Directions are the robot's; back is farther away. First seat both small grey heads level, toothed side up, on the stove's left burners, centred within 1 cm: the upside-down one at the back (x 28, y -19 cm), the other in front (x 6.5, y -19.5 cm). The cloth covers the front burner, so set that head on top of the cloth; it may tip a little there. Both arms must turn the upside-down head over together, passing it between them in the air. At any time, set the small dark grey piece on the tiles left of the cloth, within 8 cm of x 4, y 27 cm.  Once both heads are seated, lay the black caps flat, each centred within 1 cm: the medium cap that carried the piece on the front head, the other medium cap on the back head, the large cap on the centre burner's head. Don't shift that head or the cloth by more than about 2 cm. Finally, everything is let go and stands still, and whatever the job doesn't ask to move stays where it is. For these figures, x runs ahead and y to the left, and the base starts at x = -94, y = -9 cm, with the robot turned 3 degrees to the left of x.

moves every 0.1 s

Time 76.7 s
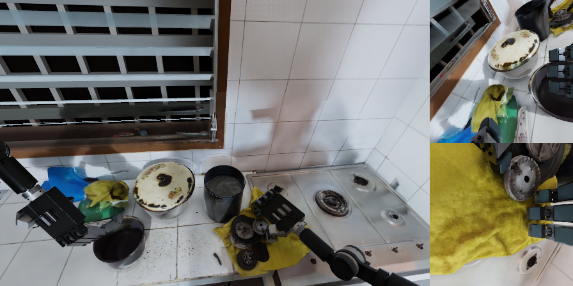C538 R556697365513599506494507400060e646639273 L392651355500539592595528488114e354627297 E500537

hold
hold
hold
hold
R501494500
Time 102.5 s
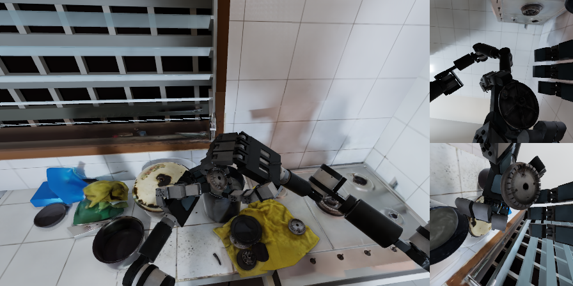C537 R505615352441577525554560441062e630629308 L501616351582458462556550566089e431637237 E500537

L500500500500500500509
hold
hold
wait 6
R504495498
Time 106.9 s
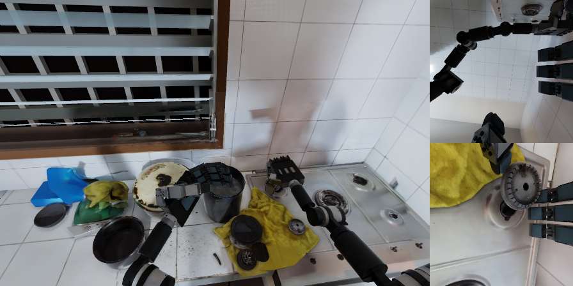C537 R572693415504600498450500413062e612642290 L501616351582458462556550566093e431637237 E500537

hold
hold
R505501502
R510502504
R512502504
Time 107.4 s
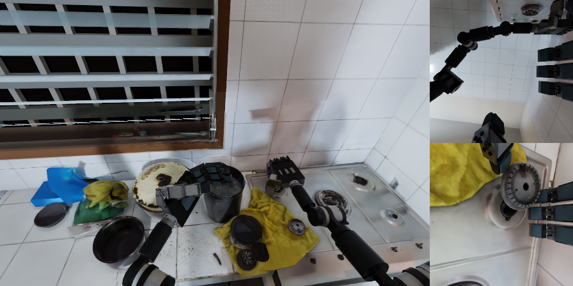C537 R572694416504600497451500413062e613642291 L501616351582458462556550566093e431637237 E500537

R511501504
R508501503
R507502503
R506502502
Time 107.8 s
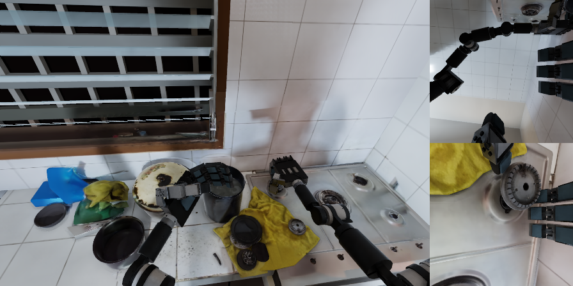C537 R577694417505600497451500413062e616641292 L501616351582458462556550566093e431637237 E500537

R506502502
R506502503
R506502502499500499500
R504503501
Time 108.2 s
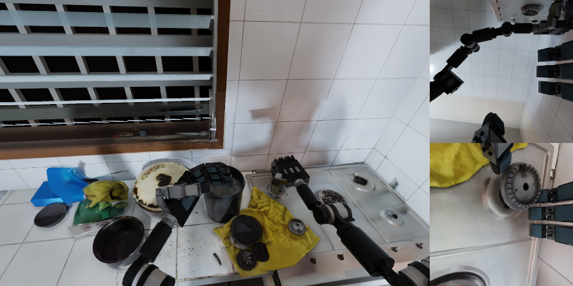C537 R579695418505600497451500413062e618640293 L501616351582458462556550566093e431637237 E500537

R502503502
R502503501
R502503501
R502503501
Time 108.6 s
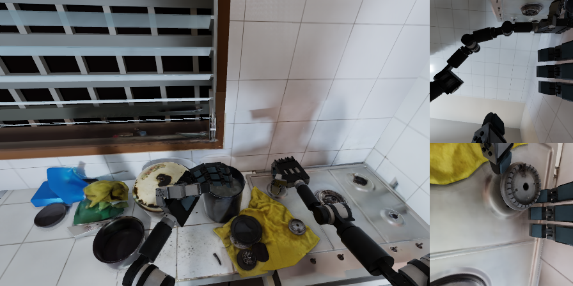C537 R580697418505600496451499413062e618640294 L501616351582458462556550566093e431637237 E500537

R501501501
R501501500
R500503500
R500503500
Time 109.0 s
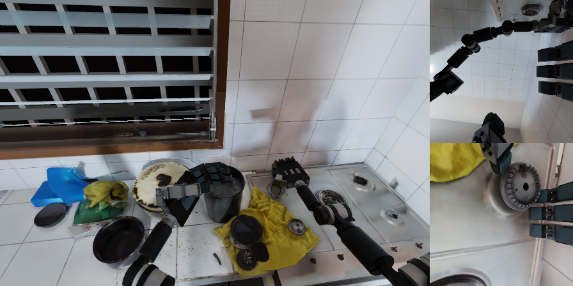C537 R580698418505600496450499413062e618640295 L501616351582458462556550566093e431637237 E500537

R500502500
R500502500
R500502500
R500502500
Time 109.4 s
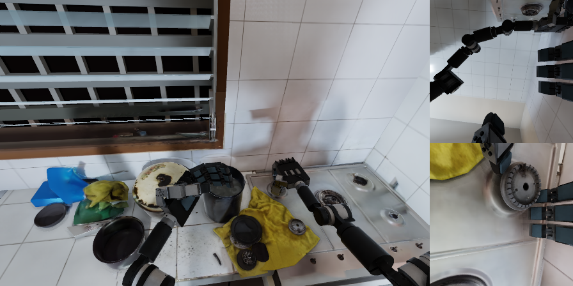C537 R581699419505600496450499413062e618640295 L501616351582458462556550566093e431637237 E500537

R500502500
R500502500
R501502500
R501502500
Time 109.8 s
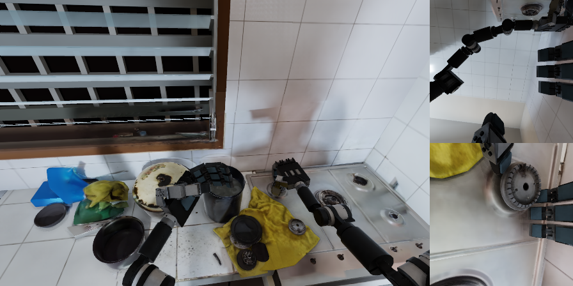C537 R581700418505600496450499413062e618640295 L501616351582458462556550566093e431637237 E500537

R500502500
hold
hold
hold
hold
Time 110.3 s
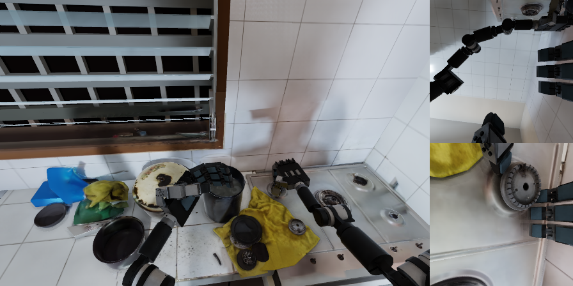C537 R581700419505600496450500413062e618640295 L501616351582458462556550566093e431637237 E500537

R500500500500500500529
R500500501500500500529
R500500501500500500507
hold
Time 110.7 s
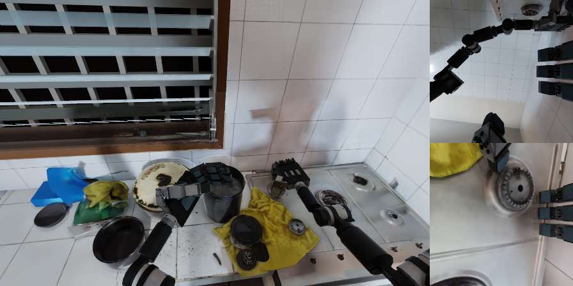C537 R581700419505600497450500413089e618640295 L501616351582458462556550566093e431637237 E500537

hold
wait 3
R500494500
R500488500
R500487499
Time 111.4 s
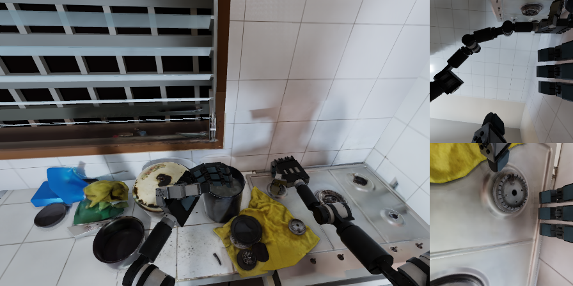C537 R579696419505600498451500413089e618640295 L501616351582458462556550566093e431637237 E500537

R500486500
R500487500
R500491500
R500497499
